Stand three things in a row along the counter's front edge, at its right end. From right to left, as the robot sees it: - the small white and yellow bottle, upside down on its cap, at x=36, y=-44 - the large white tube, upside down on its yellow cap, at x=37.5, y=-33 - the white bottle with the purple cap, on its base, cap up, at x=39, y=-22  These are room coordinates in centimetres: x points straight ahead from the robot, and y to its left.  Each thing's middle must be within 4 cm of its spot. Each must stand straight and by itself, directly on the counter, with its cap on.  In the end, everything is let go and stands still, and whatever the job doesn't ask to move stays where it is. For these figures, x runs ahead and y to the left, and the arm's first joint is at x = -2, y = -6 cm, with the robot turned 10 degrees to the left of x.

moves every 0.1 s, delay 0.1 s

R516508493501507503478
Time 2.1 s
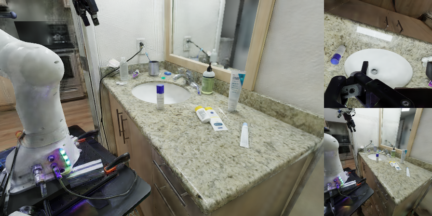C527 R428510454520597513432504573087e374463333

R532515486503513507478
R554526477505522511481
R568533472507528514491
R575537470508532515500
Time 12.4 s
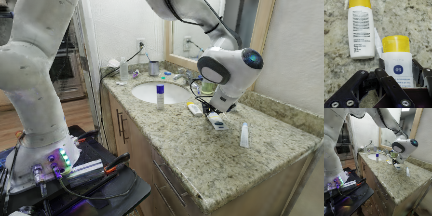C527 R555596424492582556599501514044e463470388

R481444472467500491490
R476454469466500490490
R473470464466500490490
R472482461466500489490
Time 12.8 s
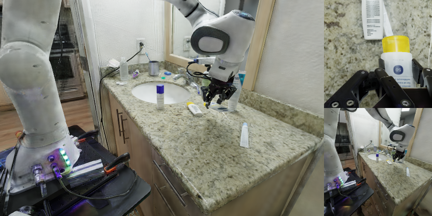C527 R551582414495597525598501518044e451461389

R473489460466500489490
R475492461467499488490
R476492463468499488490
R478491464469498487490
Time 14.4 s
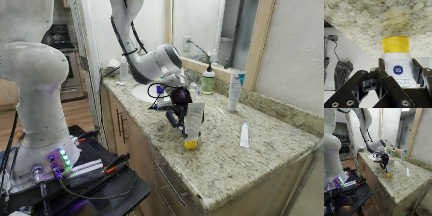C527 R524587368519554418597504525044e438459402

R511494510501497496490
R510494510501497496490
R507495508501498497490
R504497506
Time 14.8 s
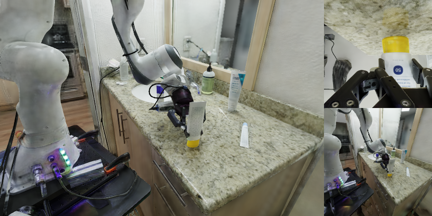C527 R527586369522552418596501527044e438460403

R501499503
hold
hold
hold
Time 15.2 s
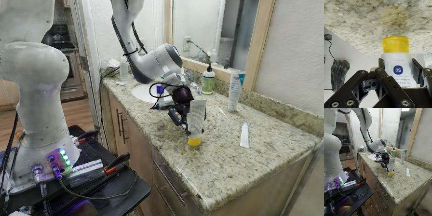C527 R528586370523552418596500527044e438460404

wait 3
R499504500
R499507500502500500490
R498510500
R498512499
R499510498
R500509498
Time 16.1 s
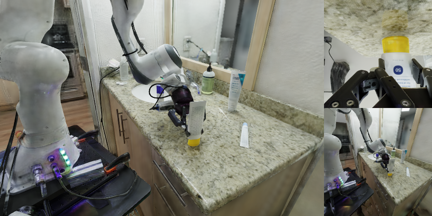C527 R527587371523554419596500528044e438460403

R501507497
R501507497
R501506497
R501506497
R502506497500500500531
R502505498500500500531
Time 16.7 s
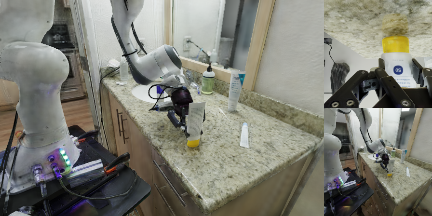C527 R527588370523554419596500527044e438460404

R502503499500500500531
R502501501500500499524
R502500502500500499515
R502500502500500500506
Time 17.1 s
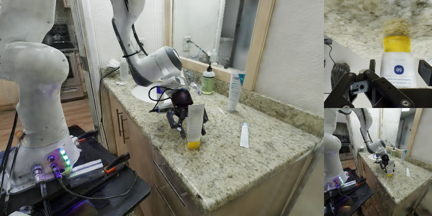C527 R527589370523554419596499527075e439461404

R501500502
hold
hold
hold
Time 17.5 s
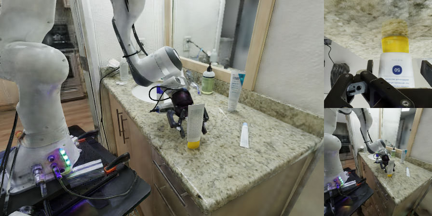C527 R527589370523554419596499527075e439461404

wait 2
R495487513
R491474526
R489462543506501502491
R486454556513501504491
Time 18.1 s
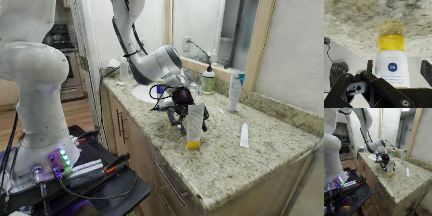C527 R528586375525553419596498528073e437459402

R490463554524502508493
R494473545531502511500
R498484536535502513500
R502492532537501512500
